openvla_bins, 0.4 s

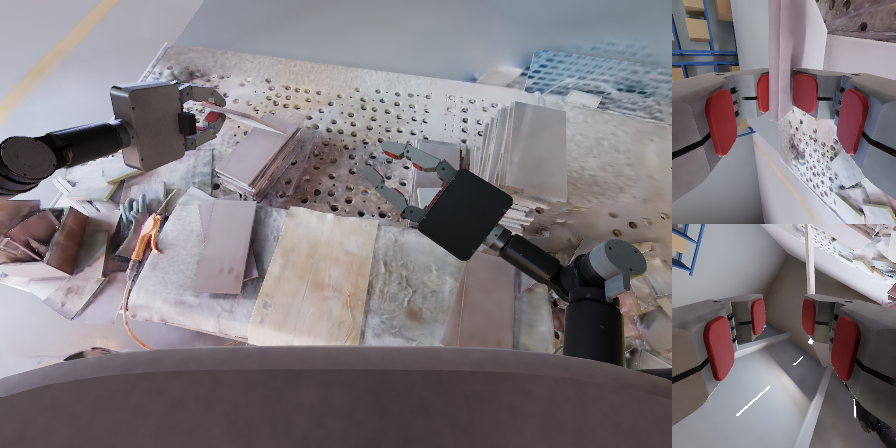R 87 -136 674, -75 -58 32, -58 81 10, 45. L -279 -278 766, 31 -47 83, -18 83 53, 13. Base. Camera 805, -1 -47 -88

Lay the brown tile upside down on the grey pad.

128 128 128 128 128 128 116 199 144 83 113 134 156 29 128 128 128
